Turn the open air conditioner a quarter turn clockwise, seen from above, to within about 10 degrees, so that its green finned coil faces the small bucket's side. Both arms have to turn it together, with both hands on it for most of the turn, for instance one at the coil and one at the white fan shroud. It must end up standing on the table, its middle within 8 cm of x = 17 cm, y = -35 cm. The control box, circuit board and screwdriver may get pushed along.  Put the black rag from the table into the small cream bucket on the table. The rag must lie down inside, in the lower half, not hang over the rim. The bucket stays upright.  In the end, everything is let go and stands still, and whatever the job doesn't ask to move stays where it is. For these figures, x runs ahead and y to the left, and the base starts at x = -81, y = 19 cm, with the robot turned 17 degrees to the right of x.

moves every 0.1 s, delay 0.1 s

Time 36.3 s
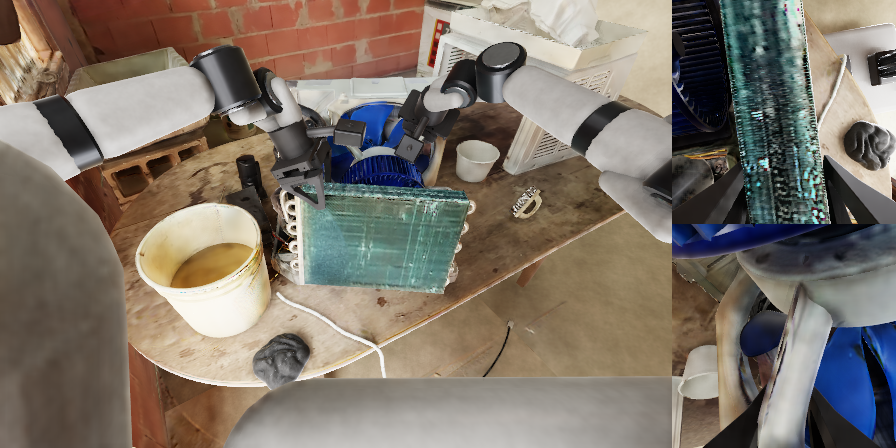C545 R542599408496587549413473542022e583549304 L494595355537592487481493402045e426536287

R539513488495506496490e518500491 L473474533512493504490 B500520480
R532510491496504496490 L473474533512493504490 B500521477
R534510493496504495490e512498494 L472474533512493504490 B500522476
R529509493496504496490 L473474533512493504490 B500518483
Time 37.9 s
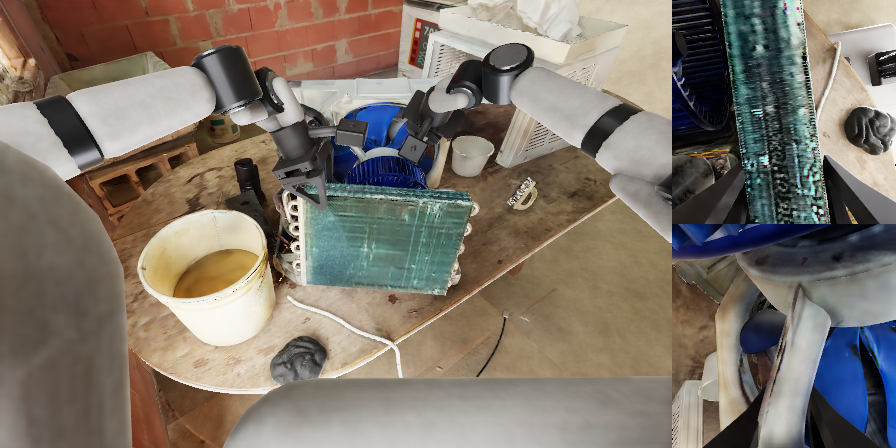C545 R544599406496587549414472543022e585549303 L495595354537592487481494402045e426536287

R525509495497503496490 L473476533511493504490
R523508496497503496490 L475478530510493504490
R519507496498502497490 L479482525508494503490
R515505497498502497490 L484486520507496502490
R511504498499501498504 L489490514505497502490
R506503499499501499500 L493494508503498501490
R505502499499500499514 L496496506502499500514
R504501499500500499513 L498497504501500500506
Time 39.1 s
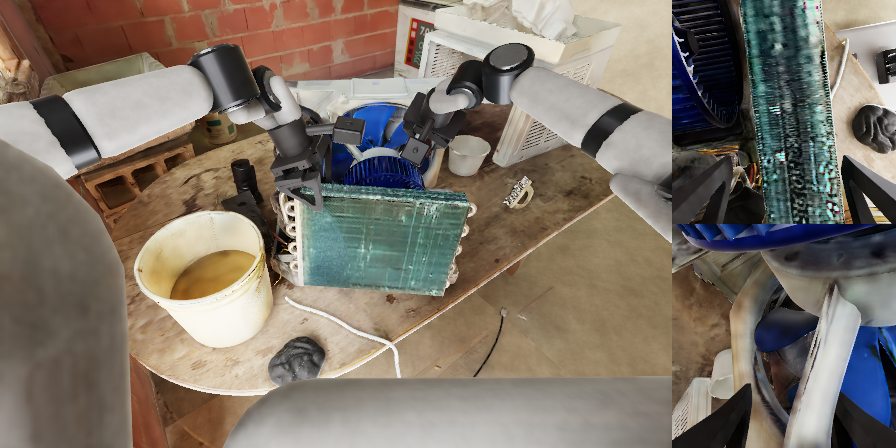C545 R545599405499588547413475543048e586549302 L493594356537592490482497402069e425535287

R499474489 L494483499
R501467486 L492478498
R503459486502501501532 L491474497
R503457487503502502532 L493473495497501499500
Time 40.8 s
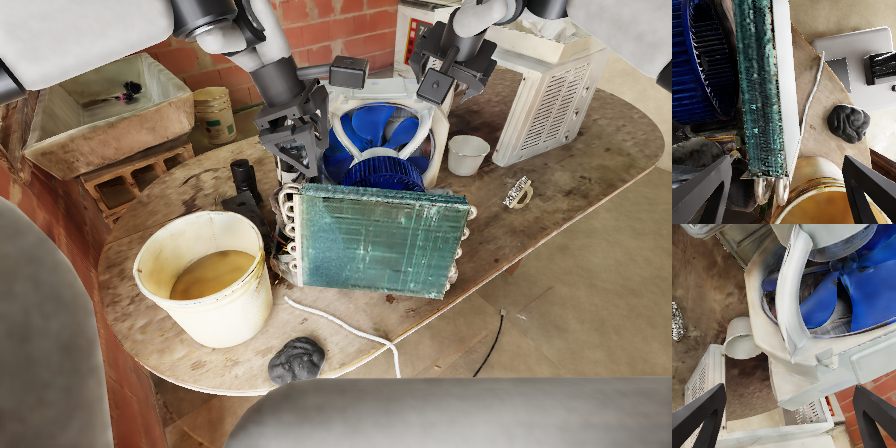C545 R547568398500589547414476545080e592535299 L493572349537593491482497402070e423521281

R496495501 L501499496
R497498500 L500499498
hold
hold
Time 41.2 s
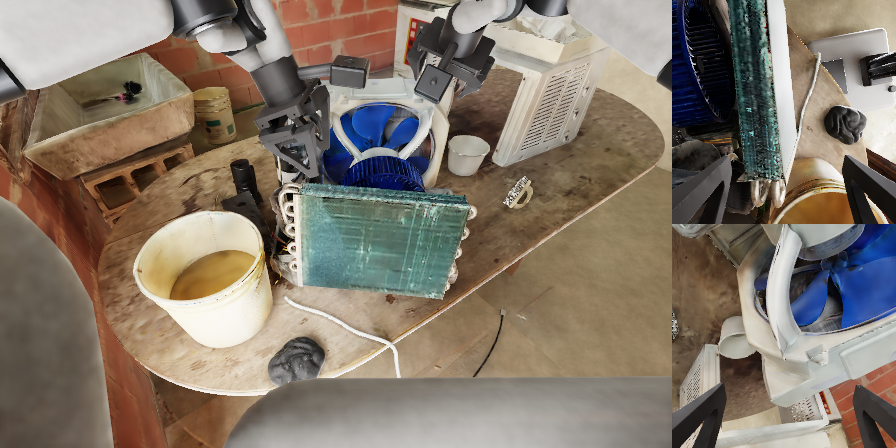C545 R545566398498588548414474544080e592535299 L493571349537592489481496402070e423521281

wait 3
B500496505
B500491509
B500486513
B501483513
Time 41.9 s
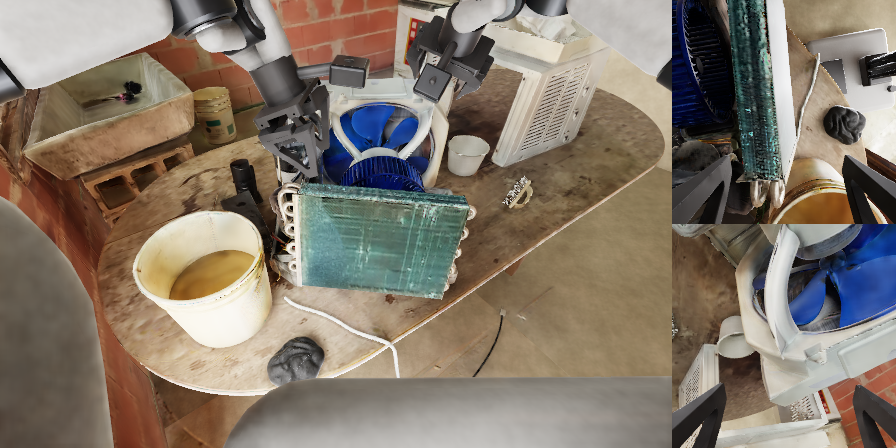C545 R545566398498588548414474544080e592535299 L493571348537592489481496402070e423521280

B501481515
B501481515
B501481514
B500481514
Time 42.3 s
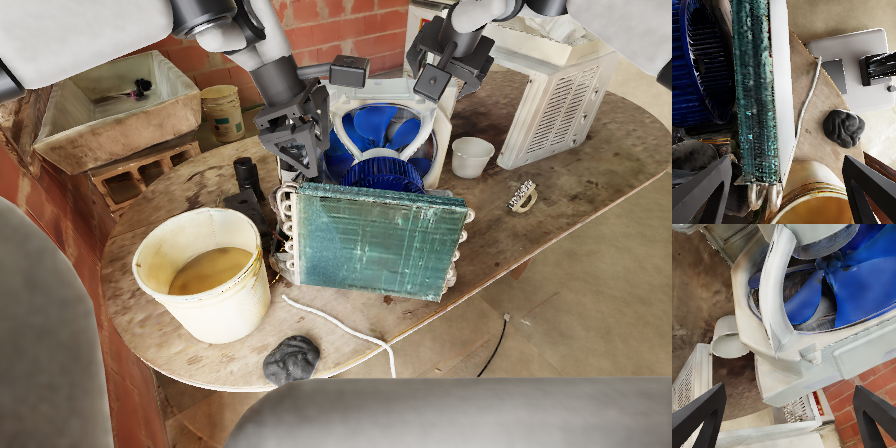C545 R545566398498588548414474544080e592535299 L493571348537592489481496402070e423521280

B500481514
B500481514
B501481515
B501481515
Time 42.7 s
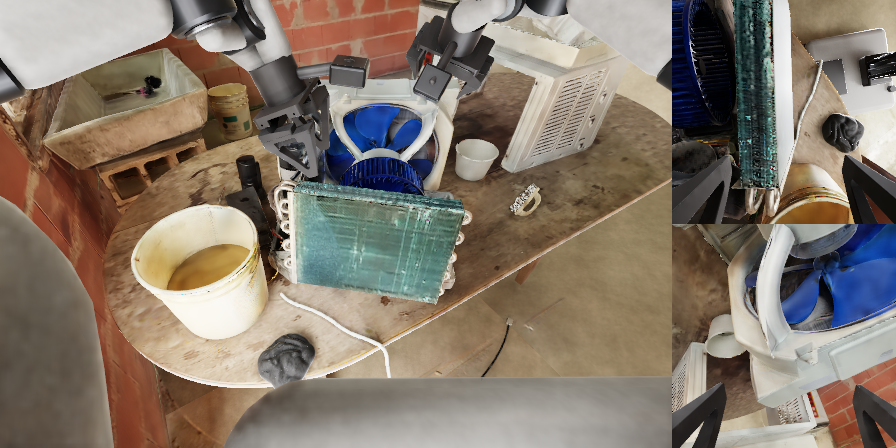C545 R545566398498588548414474544080e592535299 L493571348537592489481496402070e423521280

B501481515
B500481514
B500481514
B500481514
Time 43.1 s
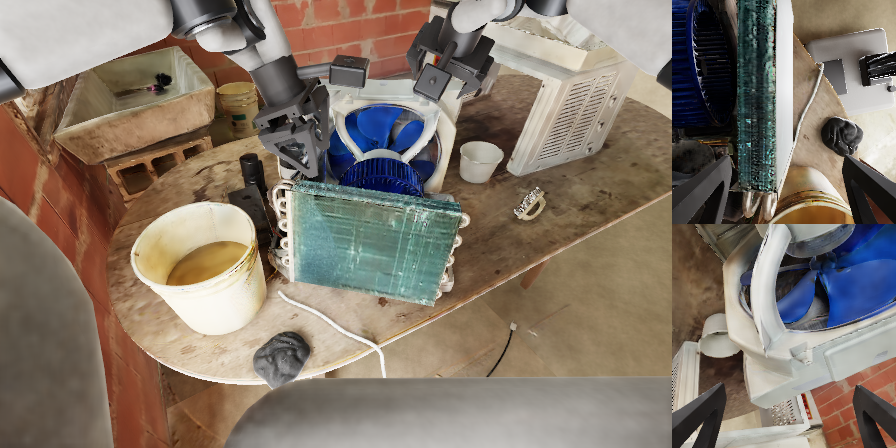C545 R545566398498588548414474544080e592535299 L493571348537592489481496402070e423521280

B501481515
B501481515
B501481515
B500481514
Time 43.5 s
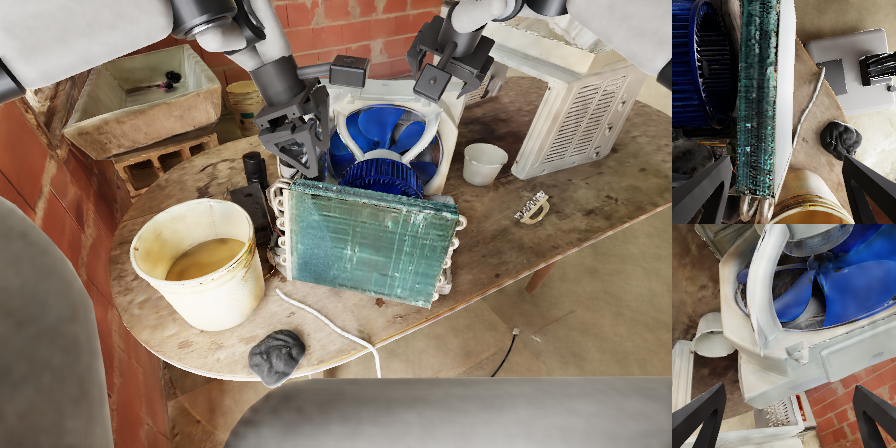C545 R545566398498588548414474544080e592535299 L493571348537592489481496402070e423521280

B500481514
B500481514
B500481515
B501481515
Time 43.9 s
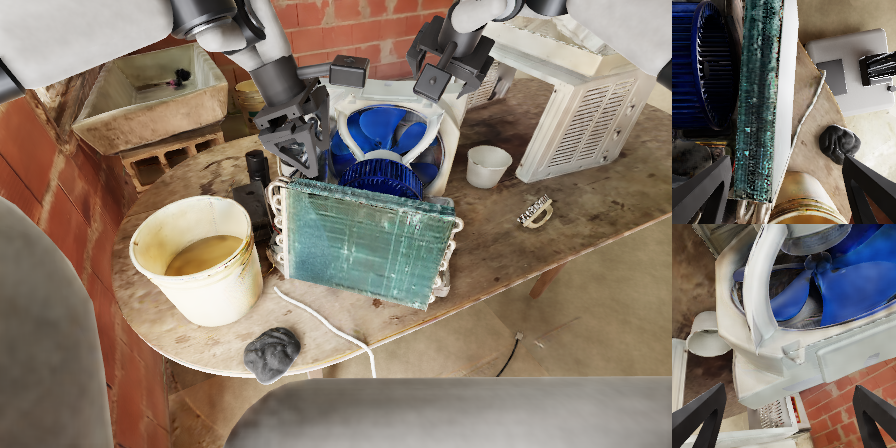C545 R545566398498588548414474544080e592535299 L493571348537592489481496402070e423521280

B501481515
B501481515
B500481514
B500482514
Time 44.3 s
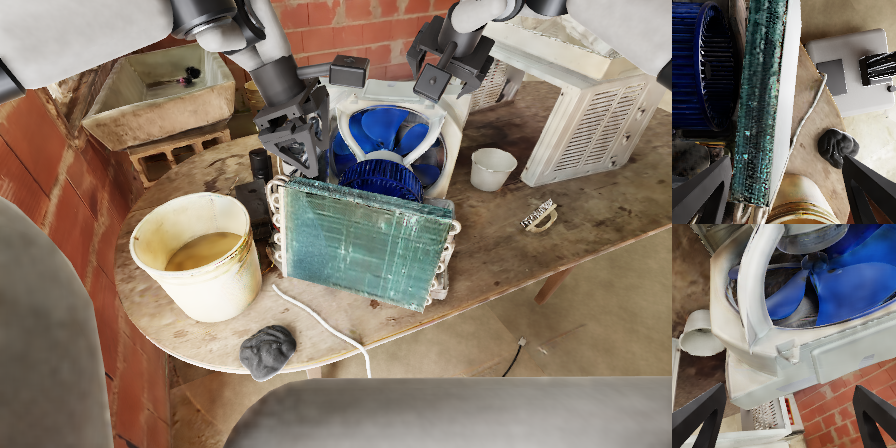C545 R545566398498588548414474544080e592535299 L493571348537592489481496402070e423521280

B500482514
B500482515
B500481515
B500481515
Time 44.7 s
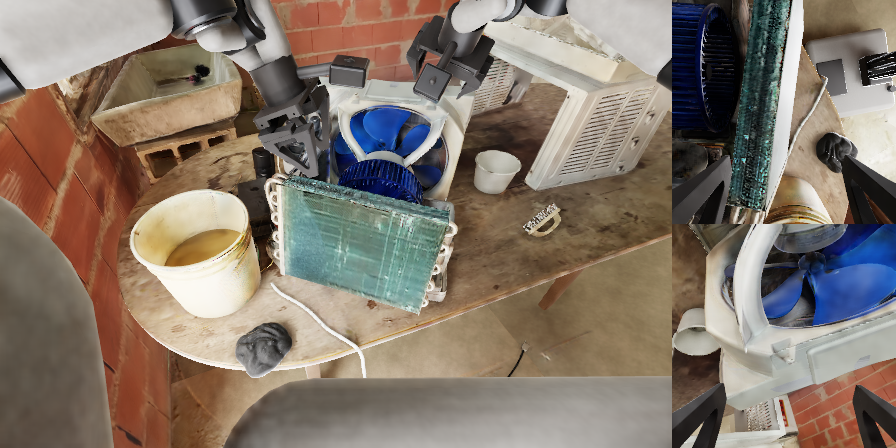C545 R545566398498588548414474544080e592535299 L493571348537592489481496402070e423521281

B501481514
B501481514
B501481514
B500481515
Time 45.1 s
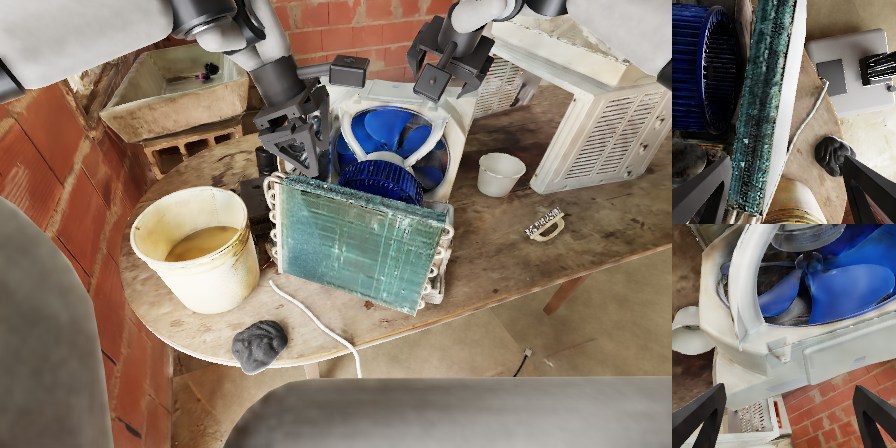C545 R545566398498588548414474544080e592535299 L493571348537592489481496402070e423521280

B500481515
B500481515
B500481514
B500481514
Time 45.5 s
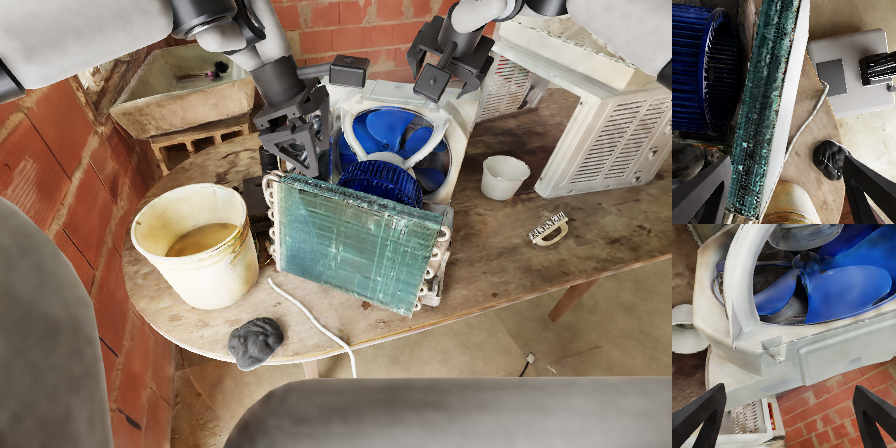C545 R545566398498588548414474544080e592535299 L493571348537592489481496402070e423521280

B500481514
B500481515
B500481515
B500486510
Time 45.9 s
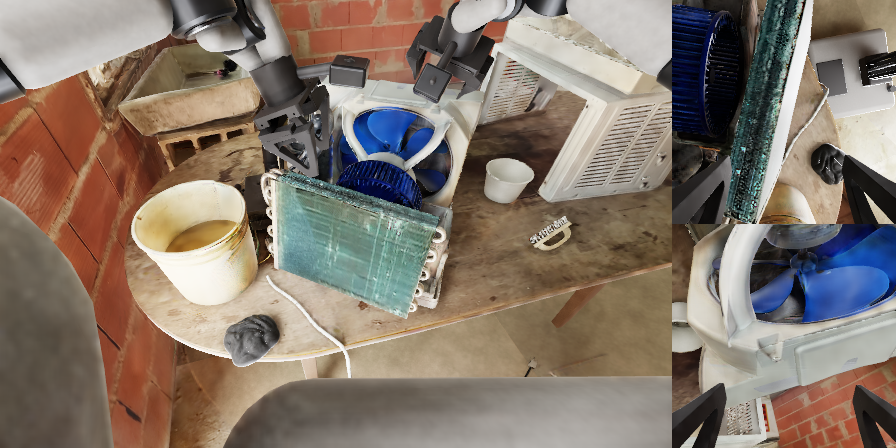C545 R545566398498588548414474544080e592535299 L493571348537592489481496402070e423521281

B500491505
hold
hold
hold
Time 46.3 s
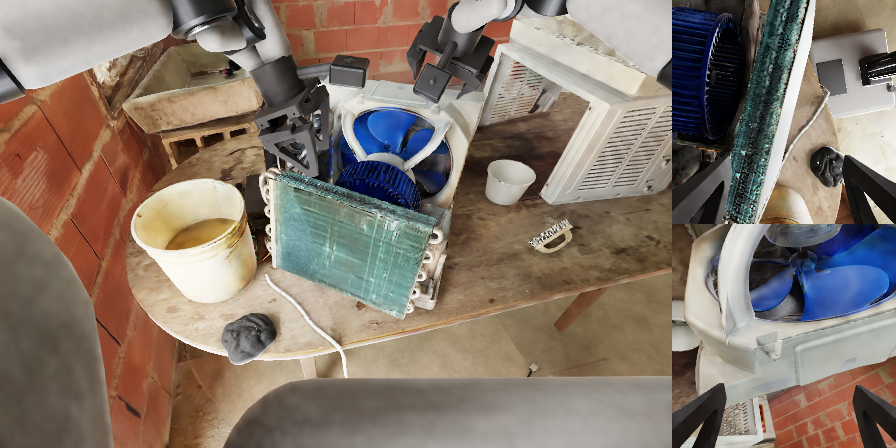C545 R545566398498588548414474544080e592535299 L493571348537592489481496402070e423521280

hold
L497501498500498501520
L495503496500496502520
L489508492500491505511
L484512489500488506500
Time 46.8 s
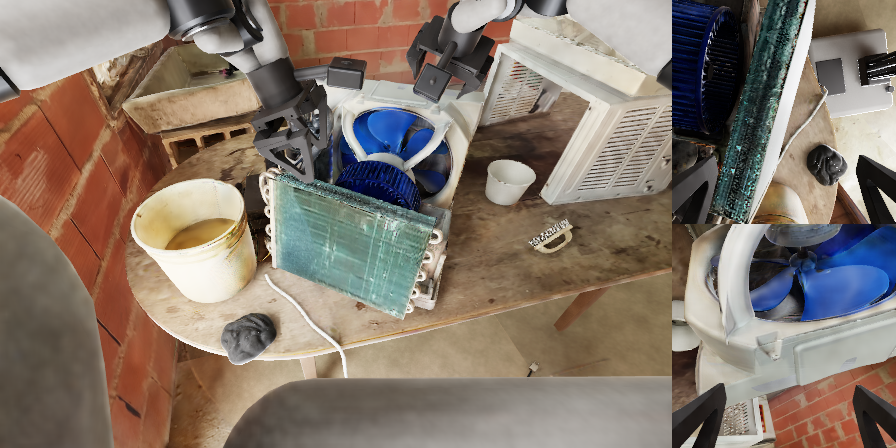C545 R545566398498588548414474544080e592535299 L492572347535593490486495401088e423521279

L479514486500485508500
L475515485500482509500
L475516484499482510500
L474516484500482510500
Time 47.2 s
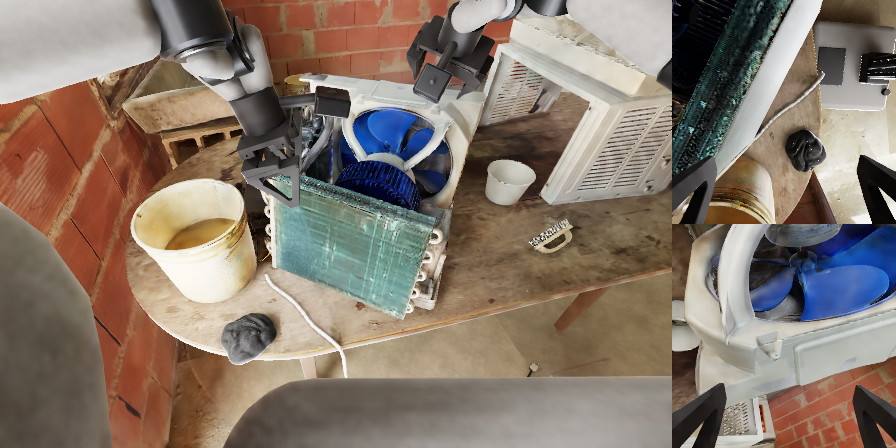C545 R545566398498588548414474544080e592535299 L483579341526596495509493401089e421518274

L475516484500482510500
L474516483499483509500
L474517483499483509500
L474519482499482510500
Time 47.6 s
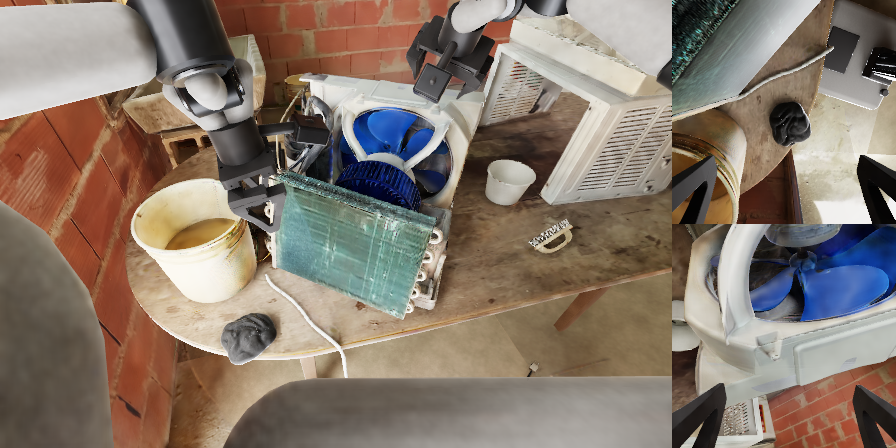C545 R545566398498588548414474544080e592535299 L473584335514599500535496406089e419518271

L478524484499484509500
L482528487500487507500e498509502
L487535489499492505500e500508503
L491534496500495503500
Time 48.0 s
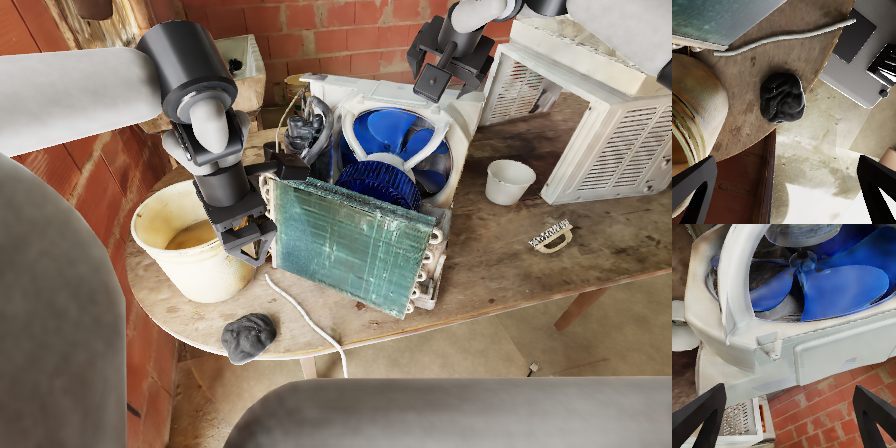C545 R545566398498588548414474544080e592535299 L465596328503600500554498416089e418522271

L495529502501497502500
L499535498
L500537500e503511507
L501539499e504510507
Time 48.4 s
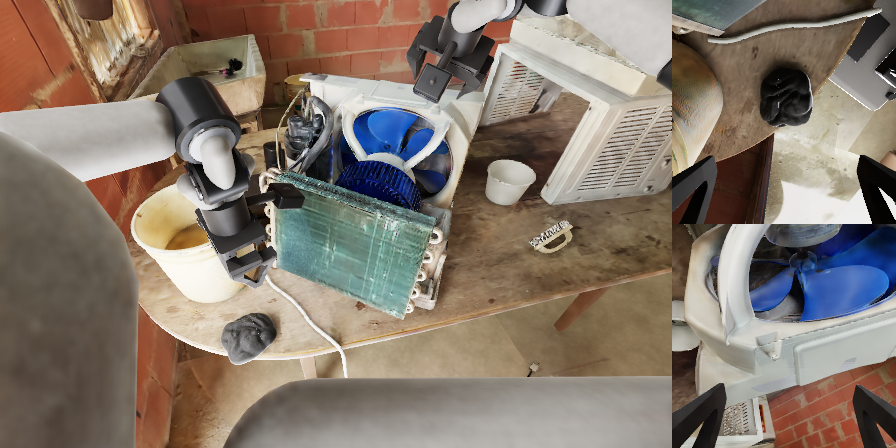C545 R545566398498588548414474544080e592535299 L463609328500600500557500418089e418528273

L500525501
L500522505
L499532503
L499539499
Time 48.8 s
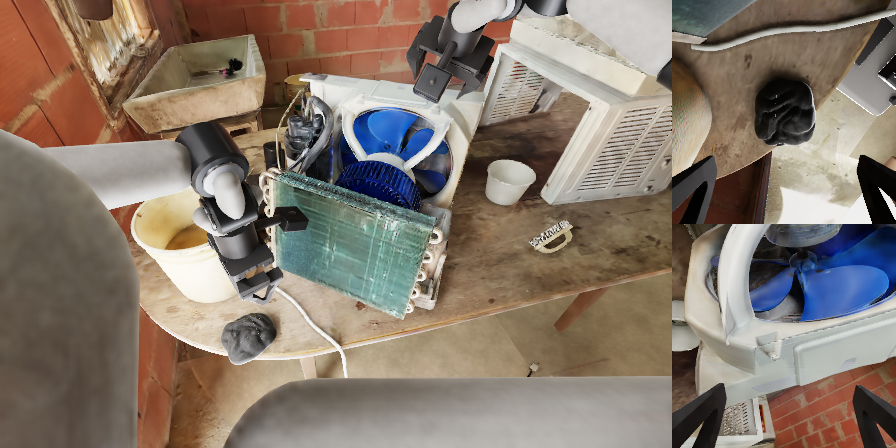C545 R545566398498588548414474544080e592535299 L463620329500600501557500418089e419533276

L500529498
L500523500
L499521501
L499520501
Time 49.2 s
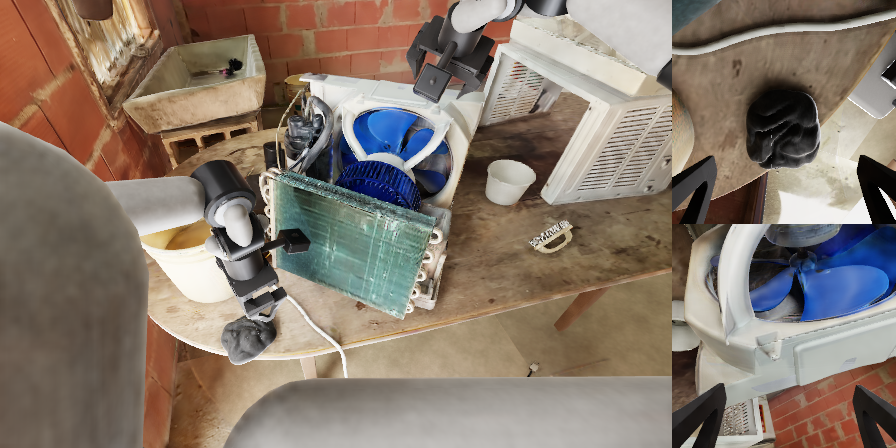C545 R545566398498588548414474544080e592535299 L463631328501600500558500418089e419540278

L500517499
L499513501
L499510501
L499509501
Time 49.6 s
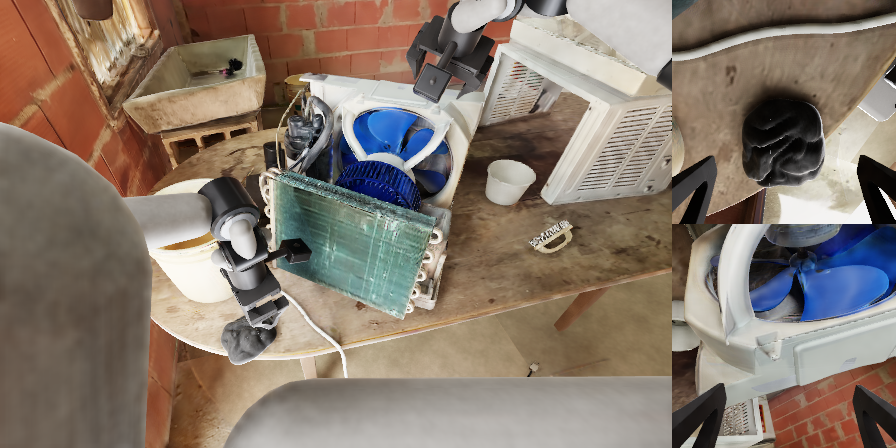C545 R545566398498588548414474544080e592535299 L463637328501600500558499418089e420543279

L499509500
L499509500
L499509500
L499508501
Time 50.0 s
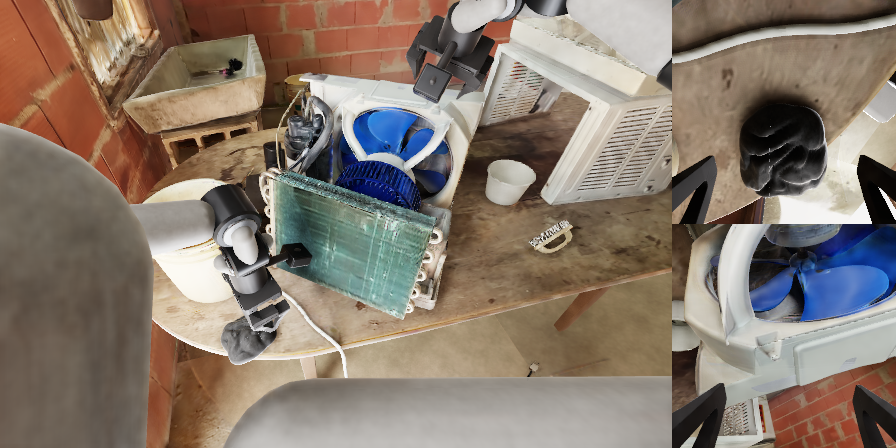C545 R545566398498588548414474544080e592535299 L463640328501600500558499418089e420545279

L499505501
L499502501
hold
hold
hold
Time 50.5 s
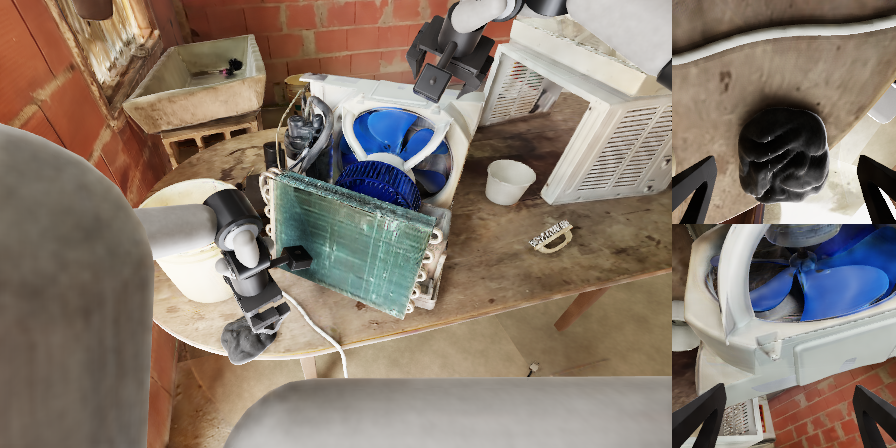C545 R545566398498588548414474544080e592535299 L463641328500600500558500418089e421546279

hold
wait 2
L499504499
L498508499500501500500
L497515497
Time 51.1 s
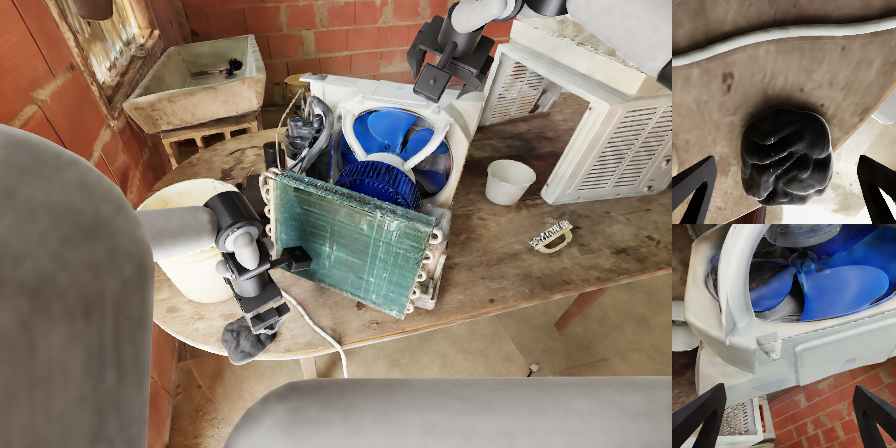C545 R545566398498588548414474544080e592535299 L462643329500600501557501418089e421546279

L497518497500501499500
L499512496
L500511496
L502511499
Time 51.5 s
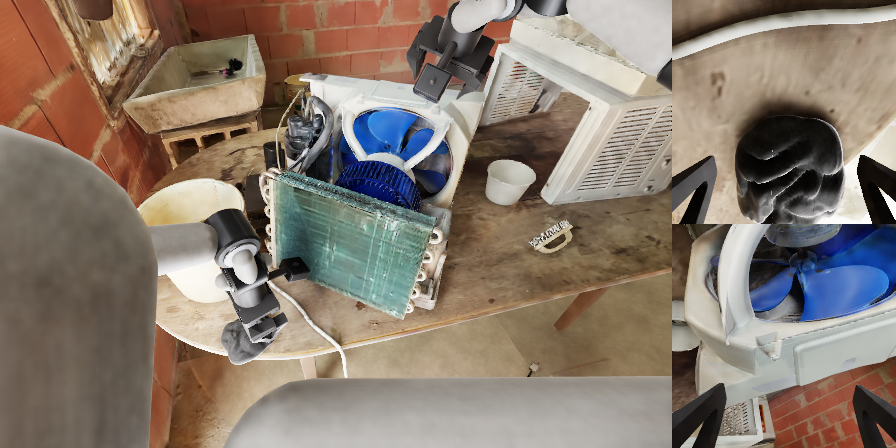C545 R545566398498588548414474544080e592535299 L461649328500600502556502417089e421549279

L502511498
L503507498
L501505500
L501506500
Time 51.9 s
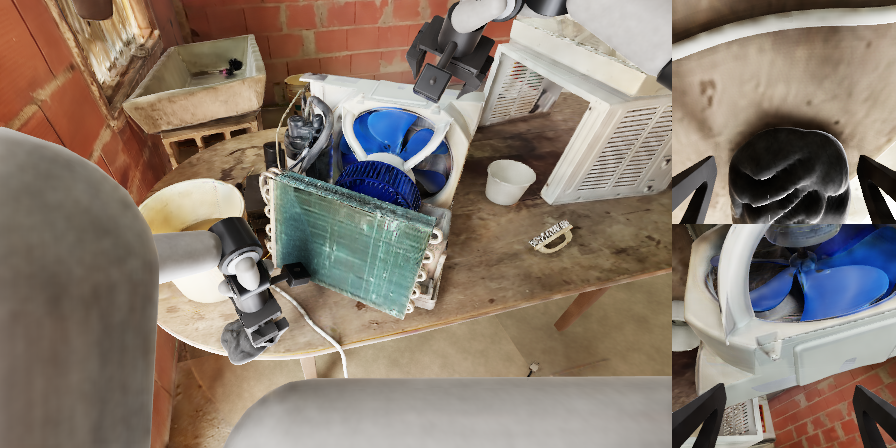C545 R545566398498588548414474544080e592535299 L461653328500600502556501417089e422551279

L501507499
L502506499
L501504499
L501505499
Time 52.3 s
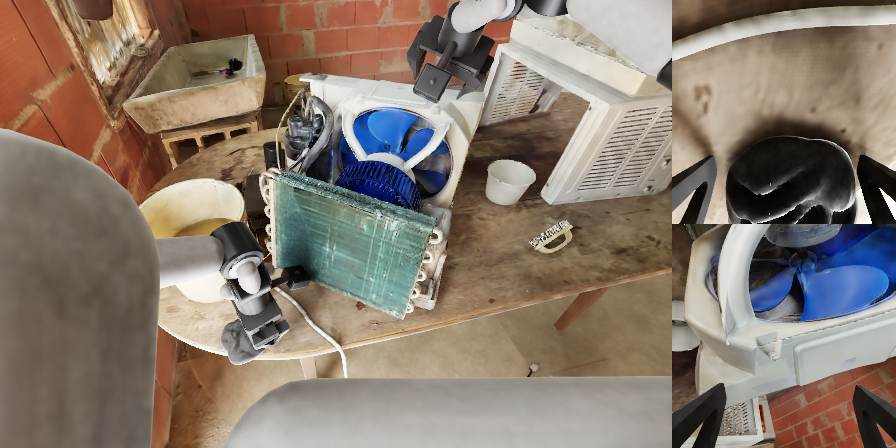C545 R545566398498588548414474544080e592535299 L461655328500600502556502417089e422553280

L501505499499500500460
L501504499499500500460
L499504500500500500460
L498504497499500500460
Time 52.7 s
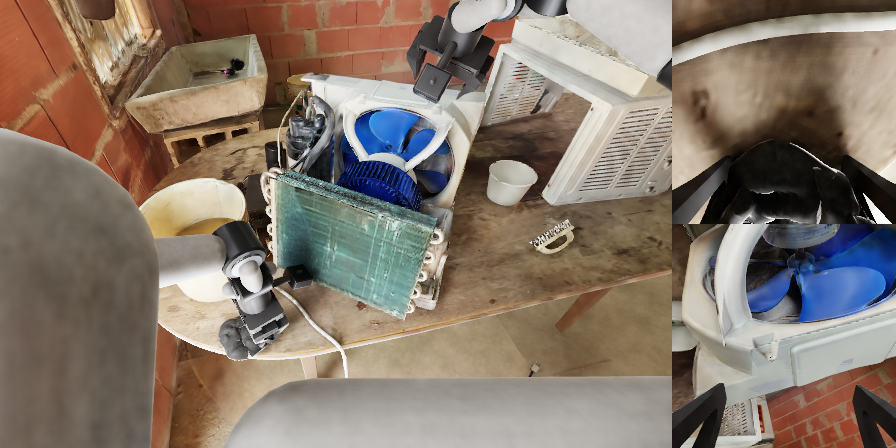C545 R545566398498588548414474544080e592535299 L463655329501600501556500417050e423553280

L497503496499500501460
L498502494499500500464
L498502494499500500465
L499502495499500500465
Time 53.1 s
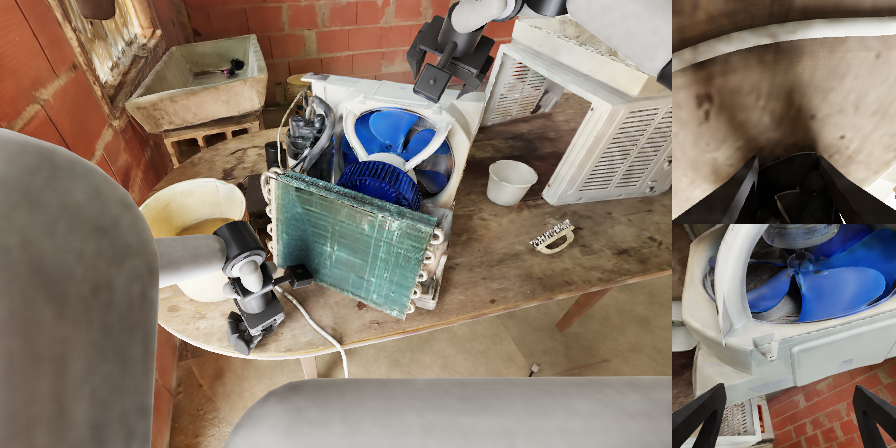C545 R545566398498588548414474544080e592535299 L462655329501600502556501417036e423553280

L498502495
L498502495
L499502494
L499502494
L498502494
L498502495
L499502495
L499502495
L498498493
L498494493
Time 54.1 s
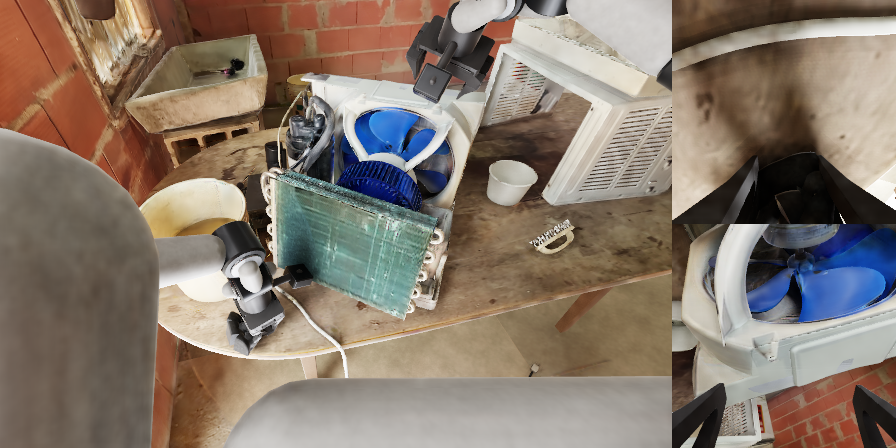C545 R545566398498588548414474544080e592535299 L462655329501600502556501417036e422553280

L498483493
L499472496
L498457502502500499490
L496449505504501499490
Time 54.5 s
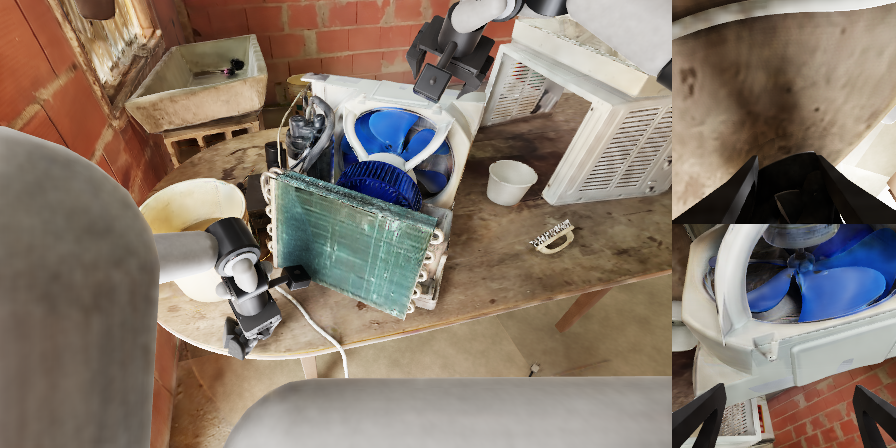C545 R545566398498588548414474544080e592535299 L462649325502600500555499417036e420548278

L494443506504501498490
L495441505503501497490
L495440506504501497490
L497440507504502497490
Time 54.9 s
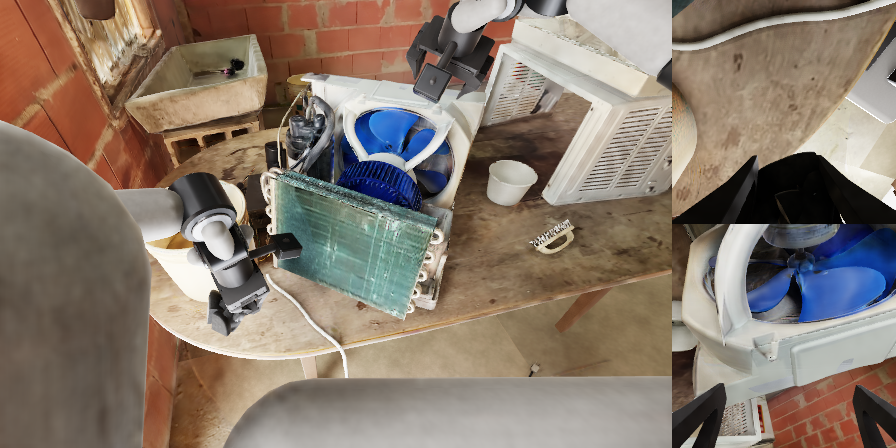C545 R545566398498588548414474544080e592535299 L460625327505600506553502415036e416532270

L498439508504502496490
L498438510505502496490
L493444513506501496490
L490451517506502496490
